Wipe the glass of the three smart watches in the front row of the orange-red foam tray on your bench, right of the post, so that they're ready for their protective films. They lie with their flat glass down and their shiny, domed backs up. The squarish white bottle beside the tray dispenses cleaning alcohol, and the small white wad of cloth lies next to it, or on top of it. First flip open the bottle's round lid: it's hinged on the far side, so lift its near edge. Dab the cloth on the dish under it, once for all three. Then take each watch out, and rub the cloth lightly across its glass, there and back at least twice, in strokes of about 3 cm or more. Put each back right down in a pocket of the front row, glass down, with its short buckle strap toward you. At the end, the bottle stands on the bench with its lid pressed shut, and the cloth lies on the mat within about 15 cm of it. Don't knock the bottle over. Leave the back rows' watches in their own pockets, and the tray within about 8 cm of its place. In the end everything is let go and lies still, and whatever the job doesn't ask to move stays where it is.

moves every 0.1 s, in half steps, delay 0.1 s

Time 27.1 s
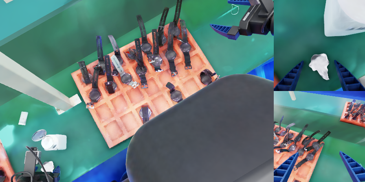C577 R566666354435560548560501580102e635611260 L416723230499595530600500504075e442634152

L501498503502498501460
L501498503502498501460
L500500500500500500460
L500498500500500500460
L500500500500500500460
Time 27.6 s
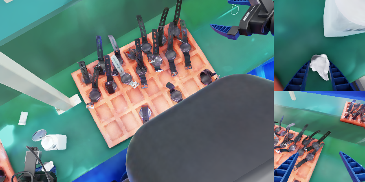C577 R566666354435560548560501580102e635611260 L417723230499595531600500504044e442633152

L498484499
L500470500
L498434499
L501404498
L496392500
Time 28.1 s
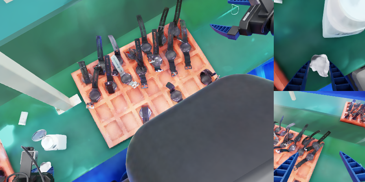C577 R566666354435560548560501580102e635611260 L417710230499595531600499505044e440628150

L497392498
L497392498
L497394498
L498438499e482450492
L496482500e489470496
